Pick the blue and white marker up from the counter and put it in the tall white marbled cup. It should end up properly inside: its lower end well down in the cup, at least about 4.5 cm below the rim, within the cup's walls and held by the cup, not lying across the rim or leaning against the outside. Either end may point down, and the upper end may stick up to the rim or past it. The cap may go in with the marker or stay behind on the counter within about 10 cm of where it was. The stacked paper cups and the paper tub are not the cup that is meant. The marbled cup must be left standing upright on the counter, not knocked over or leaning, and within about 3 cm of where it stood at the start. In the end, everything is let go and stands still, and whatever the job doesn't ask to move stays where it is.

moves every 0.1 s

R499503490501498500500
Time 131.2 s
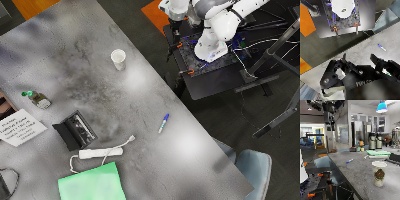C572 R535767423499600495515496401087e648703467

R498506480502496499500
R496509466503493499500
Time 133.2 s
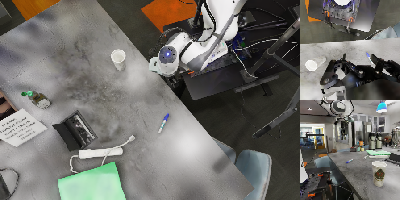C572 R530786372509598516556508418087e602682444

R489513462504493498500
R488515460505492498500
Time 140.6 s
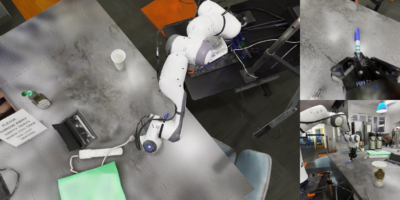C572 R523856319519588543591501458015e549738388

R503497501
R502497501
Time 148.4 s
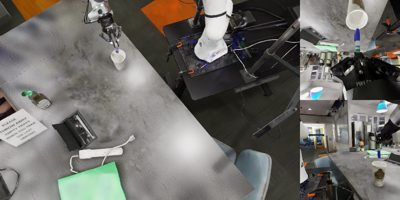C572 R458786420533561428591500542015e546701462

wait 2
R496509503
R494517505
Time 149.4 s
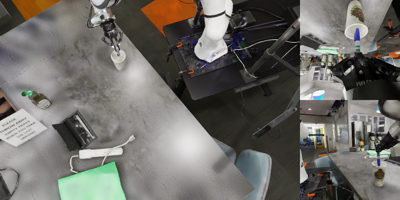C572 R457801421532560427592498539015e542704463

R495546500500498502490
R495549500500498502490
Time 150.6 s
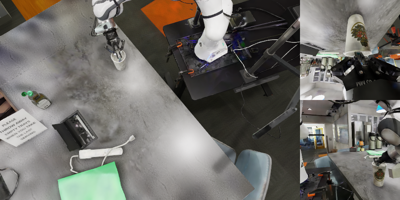C572 R457821421531560426592499538015e535712465

R495508501501497502516
R495507500501497502516
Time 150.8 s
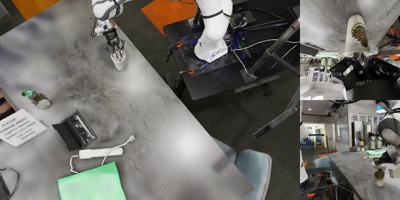C572 R457822421531561427592500539027e535712465

R495506500500498501509
R496504500
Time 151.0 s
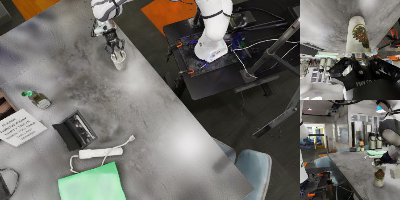C572 R457823421532561428592500540032e534713465

R497503501
R498501501
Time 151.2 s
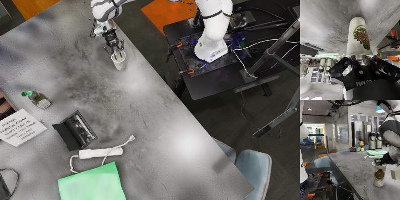C572 R456823421532561428591500540032e533714465

hold
R501498500
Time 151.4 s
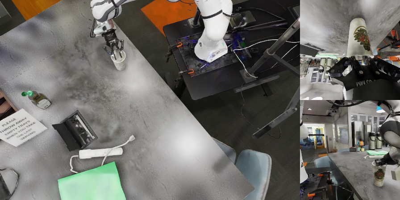C572 R456824421532561427592500540032e533715465

R502497500
R503497500
R502489503
R500481505
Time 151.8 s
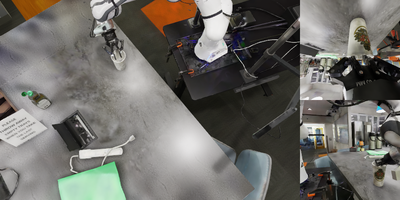C572 R455823421532561427591501540032e533715465

R498466512
R496454519
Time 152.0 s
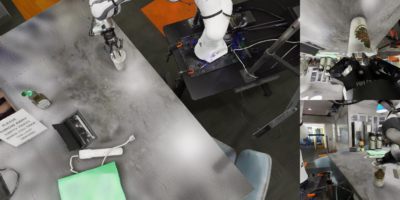C572 R454820422532561427591501541032e533714465

R494448525
R493446529
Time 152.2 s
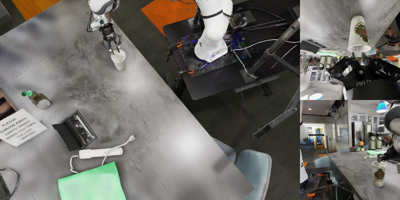C572 R453813426532561427591502542032e535712466

R494455526501502498540
R496464522501502498540
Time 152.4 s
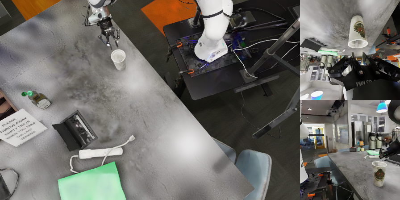C572 R451806430531561428591502541039e536711467

R499478513501501498540
R502488506500501497540
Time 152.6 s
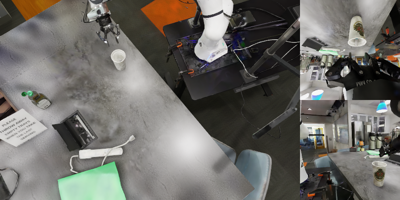C572 R450803432531562428591503541052e537711467

R503494501500501497536
R504496500500501497527
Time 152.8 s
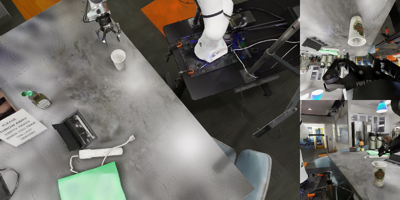C572 R450803432531562428591502542074e537711467

R503496500500501497518
R503496500500501498509
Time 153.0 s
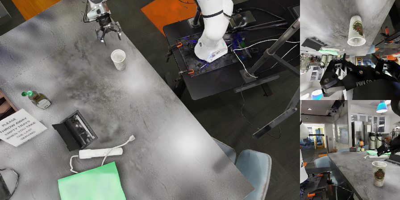C572 R451803432532561428591502542087e537711467

R502497500
R501497501
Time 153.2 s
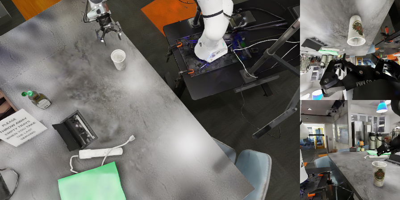C572 R451803432532561428591501541088e537711467

R501497500
R501497500
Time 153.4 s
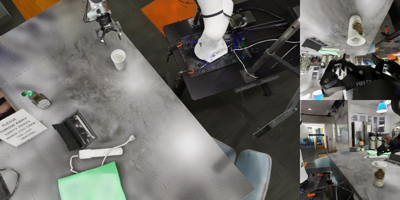C572 R451802433532561428591500541088e537711468

R501498500
hold
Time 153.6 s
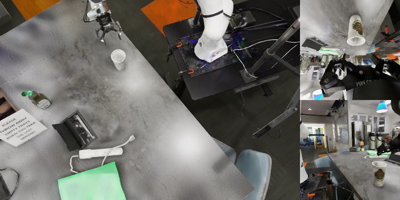C572 R451802433532561427591501541088e537711468

hold
hold
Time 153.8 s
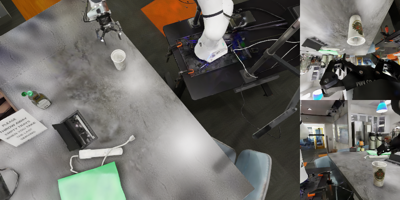C572 R451802433532561427591501541088e537711468

hold
hold
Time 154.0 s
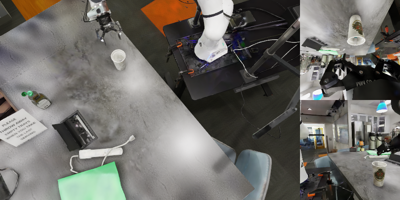C572 R451802433532561427591501541088e537711468

hold
hold
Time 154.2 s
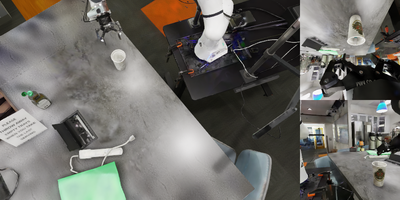C572 R451802433532561428591501541088e537711468

hold
hold
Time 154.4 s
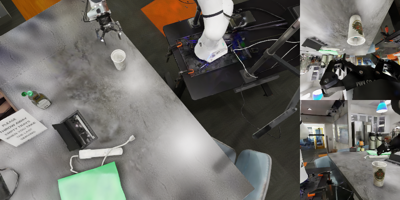C572 R451802433532561428591501541088e537711468

hold
hold
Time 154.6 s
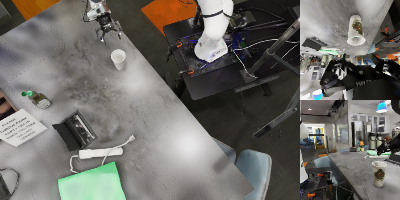C572 R451802433532561428591501541088e537711468

hold
hold
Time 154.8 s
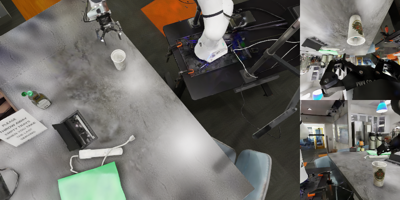C572 R451802433532561427591501541088e537711468

done
